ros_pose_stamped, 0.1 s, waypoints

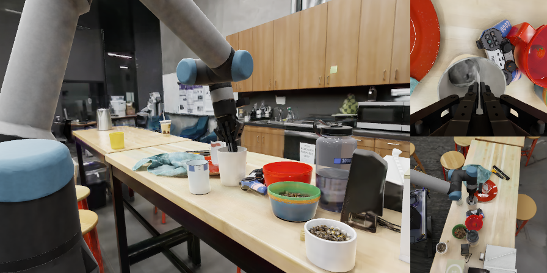R 578 27 125, -4 -22 -98, -18 -96 22, 3. Camera -105 -403 291, 77 61 -15, 62 -79 -5
pose: {position: {x: 0.5775, y: 0.0268, z: 0.1253}, orientation: {x: 0.990, y: -0.091, z: -0.011, w: 0.110}}
gripper: {position: 0.0032}

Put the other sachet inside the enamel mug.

pose: {position: {x: 0.5774, y: 0.0259, z: 0.1499}, orientation: {x: 0.989, y: -0.091, z: -0.010, w: 0.114}}
gripper: {position: 0.0001}
